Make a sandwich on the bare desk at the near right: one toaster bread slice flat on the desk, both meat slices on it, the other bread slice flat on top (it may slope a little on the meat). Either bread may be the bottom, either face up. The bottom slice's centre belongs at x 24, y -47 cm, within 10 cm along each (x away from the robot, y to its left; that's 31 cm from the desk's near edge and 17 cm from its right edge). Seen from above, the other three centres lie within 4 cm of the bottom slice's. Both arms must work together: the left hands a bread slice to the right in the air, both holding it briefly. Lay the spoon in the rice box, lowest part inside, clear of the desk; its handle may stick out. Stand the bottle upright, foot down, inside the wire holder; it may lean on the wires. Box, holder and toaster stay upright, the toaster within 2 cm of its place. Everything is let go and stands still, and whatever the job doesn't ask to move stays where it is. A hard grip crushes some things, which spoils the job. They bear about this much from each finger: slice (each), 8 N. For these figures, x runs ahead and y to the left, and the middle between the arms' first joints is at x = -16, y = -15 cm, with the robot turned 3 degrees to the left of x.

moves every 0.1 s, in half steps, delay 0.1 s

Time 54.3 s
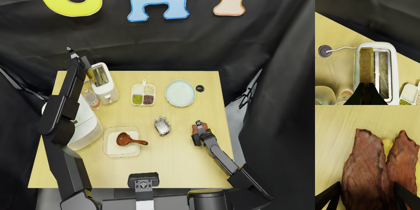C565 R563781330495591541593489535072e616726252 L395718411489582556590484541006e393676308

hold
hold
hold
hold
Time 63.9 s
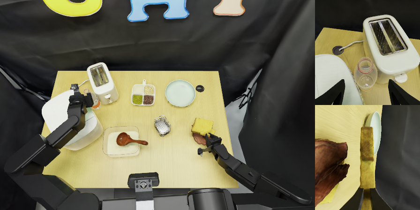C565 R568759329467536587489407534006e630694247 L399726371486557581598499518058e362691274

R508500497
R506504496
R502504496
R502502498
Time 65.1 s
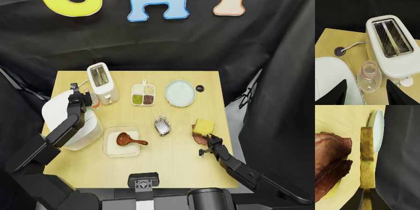C565 R570762328469537587485407534006e629694247 L397728375485557581598501518053e363692275

R492536493 L495534540
R494524496 L492530532
R494512498500500502529 L494520522
R492506497500500504529 L499516514
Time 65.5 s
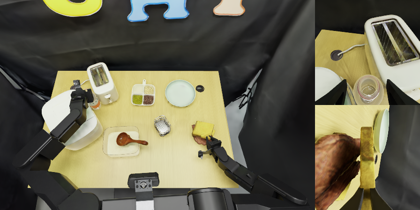C565 R571767327469537587486407534012e629699246 L396734382484557581598501518053e366694279

R490504499500500504540 L506510506500502498469
R492504499500500504533 L508506503500502498469
R492504499500500504520 L508506499498500498483
R492504499500500504505 L506504500
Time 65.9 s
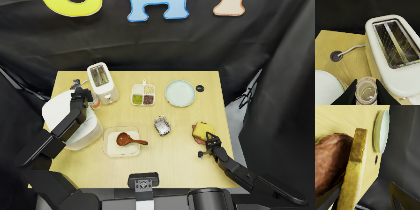C565 R570768327469537587486407534063e628699246 L395735383484556581598501518024e367695280

R492502499 L508504501
L508502501
L508504501
L504502500
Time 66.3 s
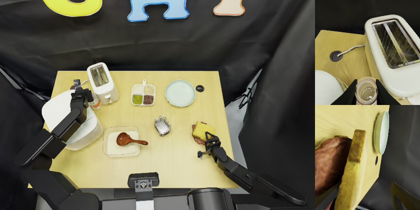C565 R570768327468537587487407534065e628700246 L396735383485556581598501518024e367695280

hold
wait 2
R507500484 L502502500500500498491
R512500469 L502502500500500498491
R522506445 L507488492500500498492
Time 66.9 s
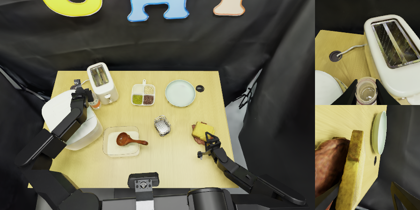C565 R569768325467535588489406534065e628699246 L396735383485556581598501518023e367695280

R529498436498498494500 L511476487
R524472440496496496500 L524456478
R514442449496494502500 L532440472
R499434464488484521500 L542414467506508500490
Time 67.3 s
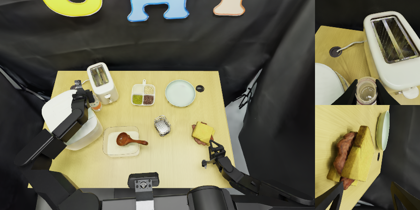C565 R575766314468536588489407534065e630691245 L398733380484559579598500520023e367694280

R490454467479474537500 L551404463508510503490
R492468469481472539500 L565402458508512503490
R496474472479474539500 L573404457510514505490
R500476474479476537500 L595416459512522505490
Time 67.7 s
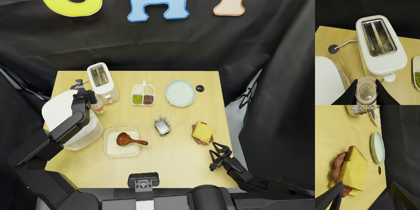C565 R572756307443533576510411545065e631677251 L407720372487561578599499517023e366688280

R504476476482476535500 L613428460510528503490
R505480480482478531500 L631448461508534503490
R507484484484482525500 L645454466510540503490
R508484495491488517500 L645460464508538503490
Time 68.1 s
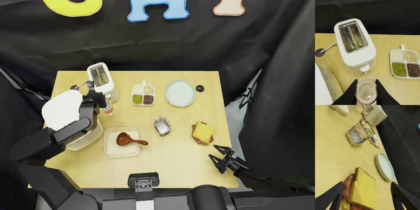C565 R571752301423523560525424561065e630672253 L428711364500560580600500500023e369684286

R508486503495490512500 L639460466510536503490
R508488507498494506500 L641458466510538501490e550496554
R507486515502498502500 L637462463508538501490
R505486514 L635462463508538499490
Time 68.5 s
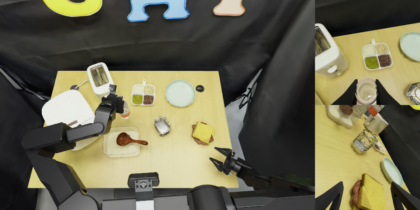C565 R571751298417519553528431567065e630672254 L455708358518560577597500477023e379683297

R505486516 L633458463510536501490
R505488516 L633462463508536501490
R505488516 L635462463510536499490
R505486516 L625466465508534499490
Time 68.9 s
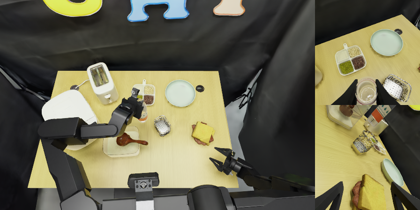C565 R571751299417518553528432567065e630671254 L482704351537559571588501453023e393682307

R505490510 L619470468506532500490
R502496504 L594484480504524500490
L577502485502518500490
L539520493500508500490
